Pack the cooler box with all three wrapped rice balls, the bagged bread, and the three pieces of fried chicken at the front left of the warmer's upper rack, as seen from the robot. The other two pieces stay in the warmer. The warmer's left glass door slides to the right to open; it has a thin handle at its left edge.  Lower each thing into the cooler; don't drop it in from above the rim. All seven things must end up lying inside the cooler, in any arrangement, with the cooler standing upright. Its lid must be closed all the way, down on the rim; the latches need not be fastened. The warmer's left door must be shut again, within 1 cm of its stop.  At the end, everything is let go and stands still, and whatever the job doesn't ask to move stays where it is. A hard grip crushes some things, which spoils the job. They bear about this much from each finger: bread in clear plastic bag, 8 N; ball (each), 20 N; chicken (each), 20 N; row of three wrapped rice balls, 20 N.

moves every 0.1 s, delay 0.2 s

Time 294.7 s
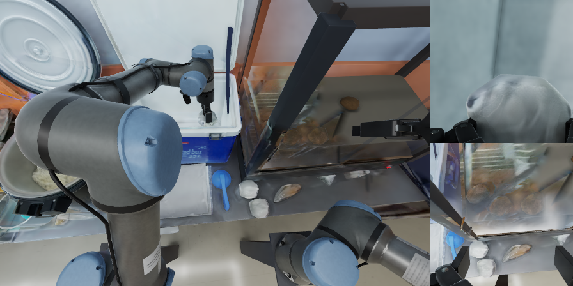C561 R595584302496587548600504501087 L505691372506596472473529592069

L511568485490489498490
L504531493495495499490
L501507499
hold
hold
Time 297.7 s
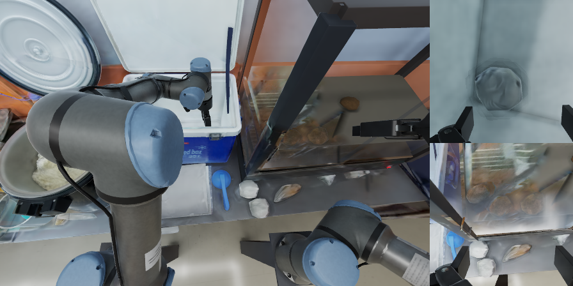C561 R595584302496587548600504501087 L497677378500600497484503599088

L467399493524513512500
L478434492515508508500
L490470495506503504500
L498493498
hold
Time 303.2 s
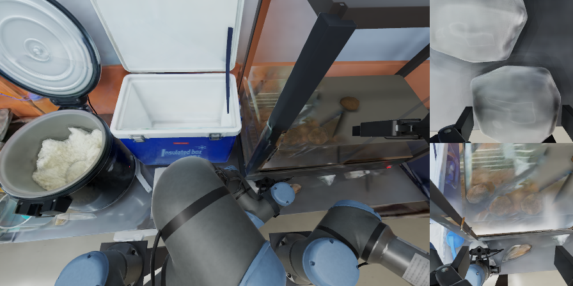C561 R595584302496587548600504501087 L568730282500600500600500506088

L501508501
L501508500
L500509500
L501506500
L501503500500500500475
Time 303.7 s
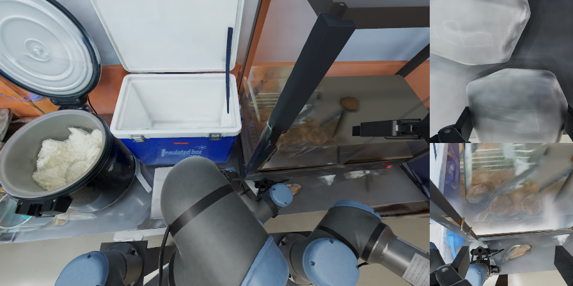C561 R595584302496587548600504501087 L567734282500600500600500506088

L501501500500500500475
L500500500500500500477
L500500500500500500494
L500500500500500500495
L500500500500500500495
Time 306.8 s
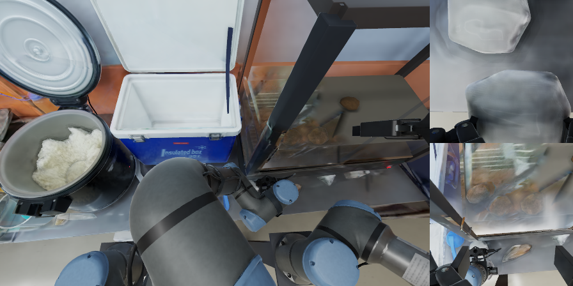C561 R595584302496587548600504501087 L565716280500600498599500516068

L465424470496473501490
L458423464495472501490
L452426458495470501490
L447432455495469501490
L444440452495469501490
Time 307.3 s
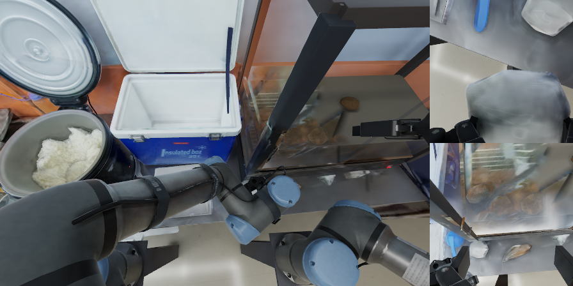C561 R595584302496587548600504501087 L549683266502600492584503554068

L443450450495470502490
L445460451494472502490
L449471454495474502490
L455480459495478502490
L463486465496481502490
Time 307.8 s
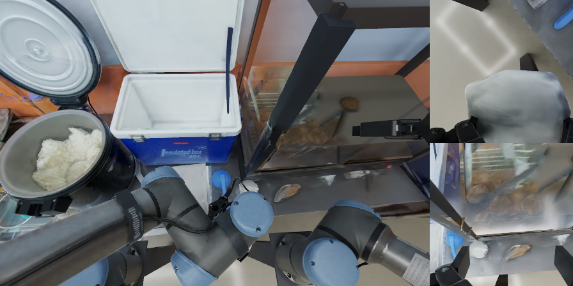C561 R595584302496587548600504501087 L524661245504599485551511585068

L472492474497486502490
L483496484498491501490
L492499493499496501490
L498500498
hold
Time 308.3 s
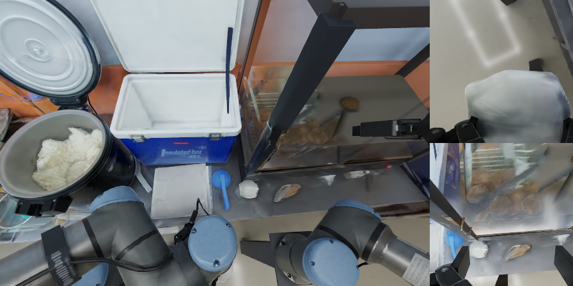C561 R595584302496587548600504501087 L512657234505598482533515593068

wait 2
L502498508
L508491531502498501490
L515481566505496503490
L518473603507493505490
L512470632507492507490
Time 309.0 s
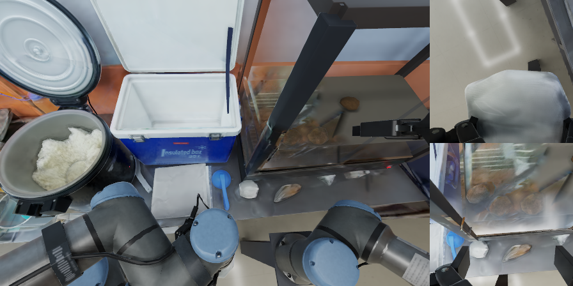C561 R595584302496587548600504501087 L515654244505599484530514594068

L499470655507490508490
L494482605504494506490
L481485611504493507490
L465487623503493508490
L468488612504493507490
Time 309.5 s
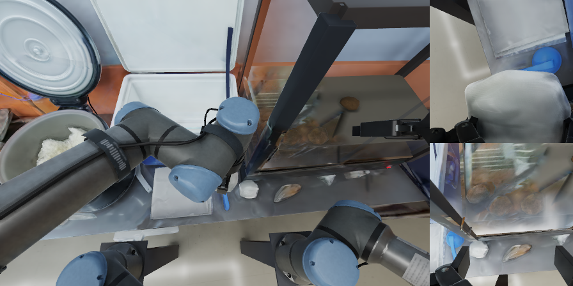C561 R595584302496587548600504501087 L517644295496600493519508598068

L457494602502494507490
L447497600502493508490
L451496591501494506490
L452500569500495506490
L456501555500496504490
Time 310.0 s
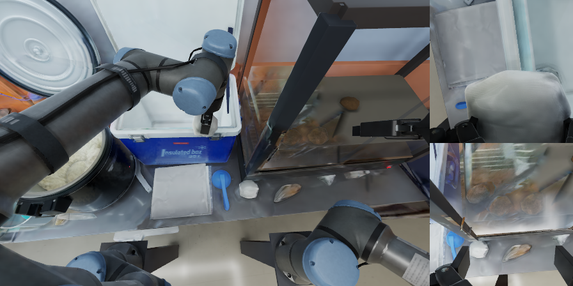C561 R595584302496587548600504501087 L496640349484599497506504600068

L454501558501496505490
L479502525
L495501507
hold
hold
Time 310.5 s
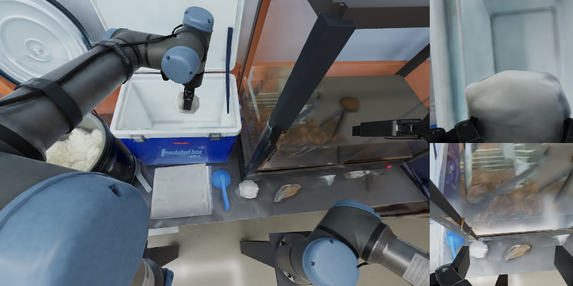C561 R595584302496587548600504501087 L484640365480598497502504600068

hold
L501510503498498500490
L503538510495492499490
L505578516491484499490
L506615517488477499490
L505638511486473501490
L504646500485472502490
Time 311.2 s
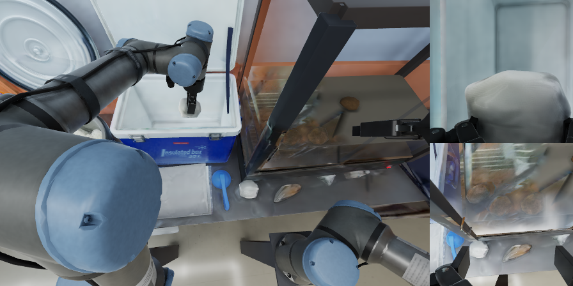C561 R595584302496587548600504501087 L485663370482597485486513598068

L501638490485473503490
L500614483487478503490
L499575486492485502490
L500534492496493501490
L500508498
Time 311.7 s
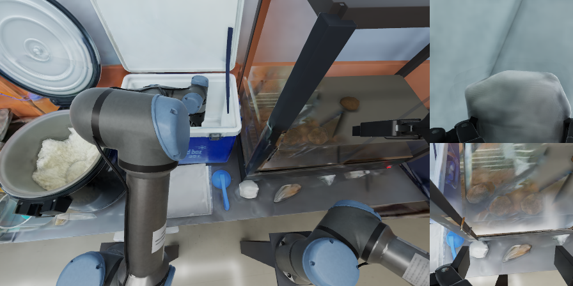C561 R595584302496587548600504501087 L486719366488591460451530582068

hold
hold
hold
L500501500500500500520
L500501500500500500520
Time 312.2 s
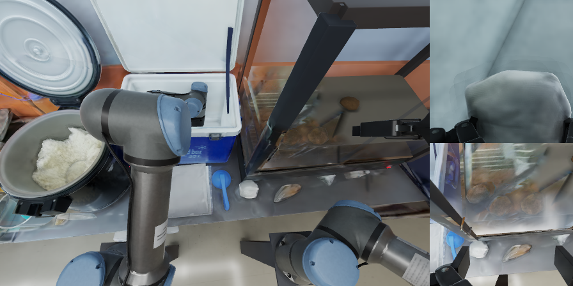C561 R595584302496587548600504501087 L486720366489590459450531581068

L500500500500500500520
L500500500500500500508
hold
hold
hold
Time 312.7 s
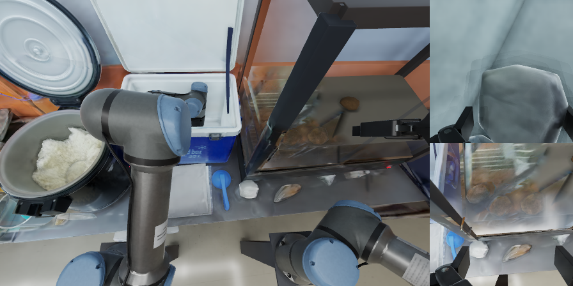C561 R595584302496587548600504501087 L486721366489590459450531581088

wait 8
L498492502501501500500
L493469509504504501500
L485436518508509501500
L477403524512513502500
L470380522515516503500
L464364514516518505500
L461357504517518506500
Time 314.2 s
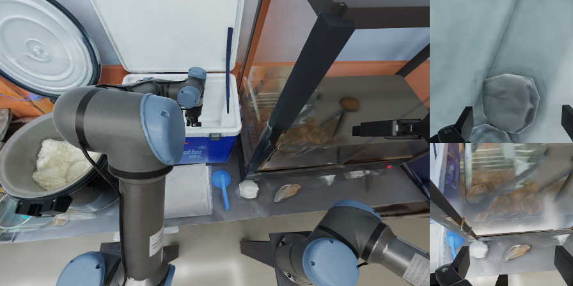C561 R595584302496587548600504501087 L479691373483595473461519590088

L460359493516517507500
L462370483515515508500
L466389477512513508500
L473414477509510507500
L483446483505506504500
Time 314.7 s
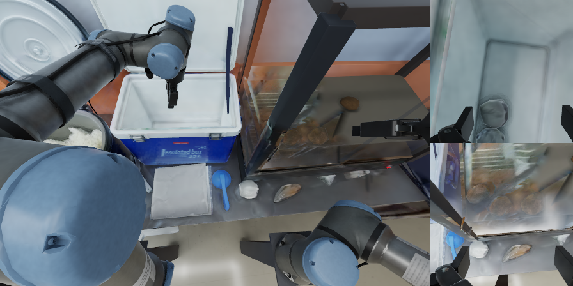C561 R595584302496587548600504501087 L462632370469595502485493599088

L492476491502503502500
L498494497
hold
hold
hold
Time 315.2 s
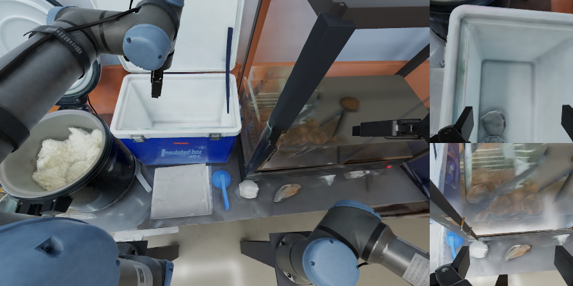C561 R595584302496587548600504501087 L458618366466594508491488599087

L507502496500501500500
L525508485500505499500
L552519468499510498500
L577529447498515496500
L593538426497519496500
L598544405497522495500
L594549386496524495500
L557532422497516496500
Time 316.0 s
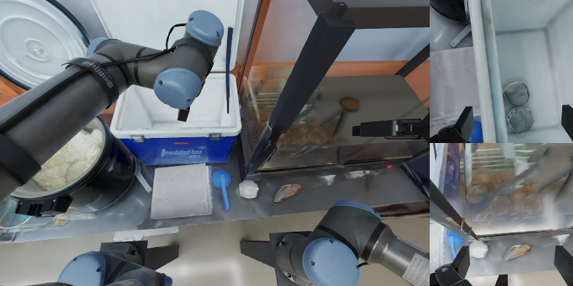C561 R595584302496587548600504501087 L490632341473595512514491599087

L548534414496516497500
L542538400496519497500
L537534408496517498500
L523532412496516498500
L513534408496516498500
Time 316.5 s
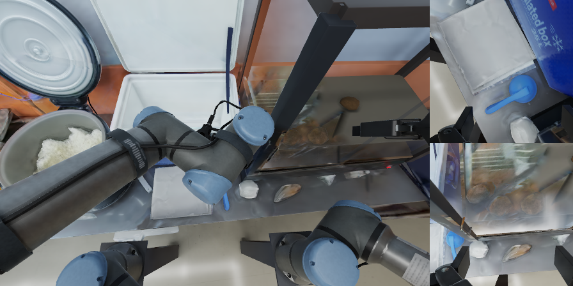C561 R595584302496587548600504501087 L515650295482597513542496590087

L510545380495521497500
L498536401496518498500
L493528425496514499500
L493517453497509500500
L496508480499503500500
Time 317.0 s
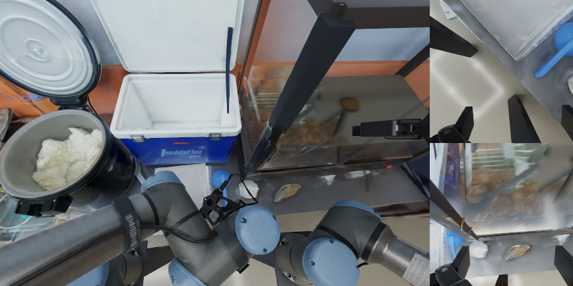C561 R595584302496587548600504501087 L516665255487599510564500577087

L499502495
hold
hold
hold
hold
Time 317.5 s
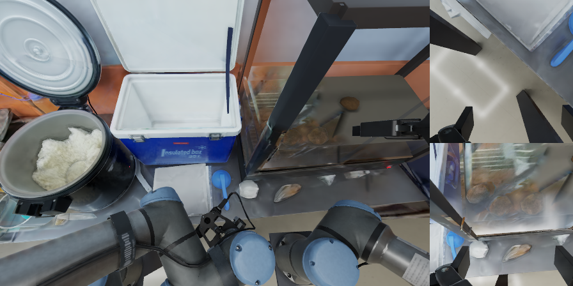C561 R595584302496587548600504501087 L515667250487599510566501575087

L503501503500502500500
L511505511501505500500
L523511523503510499500
L535519535505514499500
L543526545507518500500
L548534551508520501500
L550542555510522502500
L550550556510524503500
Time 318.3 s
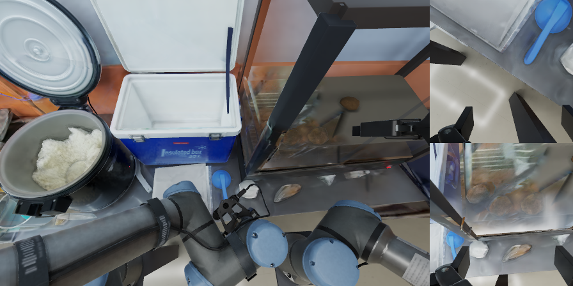C561 R595584302496587548600504501087 L531675265491598520581495559087

L546556555511524505500
L541560551511524506500
L533562546511522506500
L526561539510520506500
L518556532509517506500
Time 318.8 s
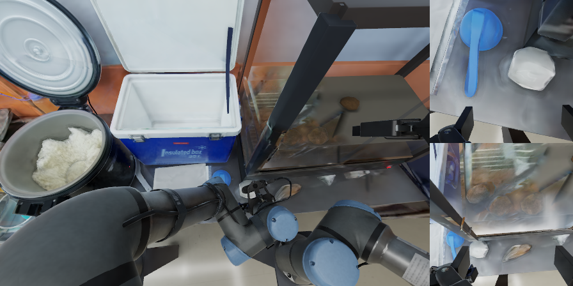C561 R595584302496587548600504501087 L551700289496592539597494524087

L512548525508514506500
L506538518506511505500
L503524510503506503500
L500511505501503501500
L500502502
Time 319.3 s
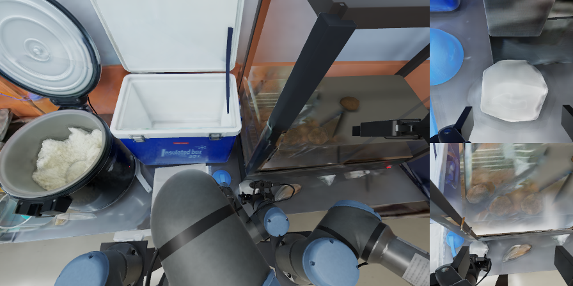C561 R595584302496587548600504501087 L557720299499587550600500503087

hold
hold
hold
L500507502
L500512505
L500510505
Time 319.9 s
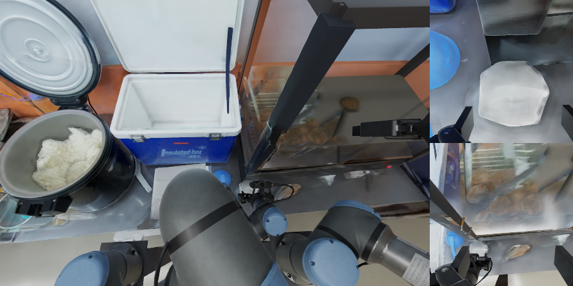C561 R595584302496587548600504501087 L557721300499587550600500503087

L500509506
L500510506
L500511506
L500510506
L500511507
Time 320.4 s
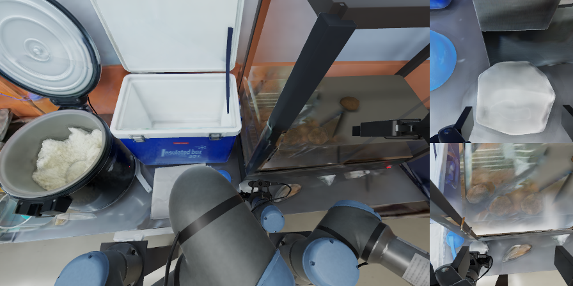C561 R595584302496587548600504501087 L556726302499587550600500503087

L500509506
L500509506
L501509506
L501509506
L500507504
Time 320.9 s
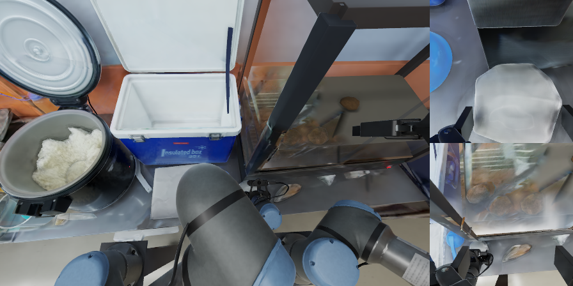C561 R595584302496587548600504501087 L556730305499587550600500503087

L500507504
L500507505
L501506504
L500503502500499500475
L500501501500499500475
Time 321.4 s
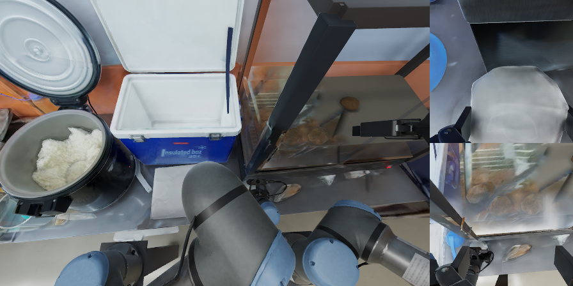C561 R595584302496587548600504501087 L556733306499587550600500503087

L500500501500500500477
L500500500500500500492
L500500500500500500492
L500500500500500500492
hold
